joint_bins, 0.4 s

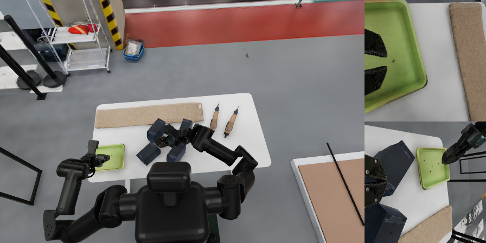R joints -41 -32 51 -116 -31 52 31, 415 92 159, 14 79 -60, 98 -17 0, 0. L joints 22 52 26 -124 55 70 -4, 385 421 87, 53 -12 -84, -23 -97 -1, 17. Camera -157 -48 1408, 50 -2 -87, -6 -100 -2

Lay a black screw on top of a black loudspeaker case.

130 140 129 134 138 131 130 0 116 128 121 158 126 130 133 44
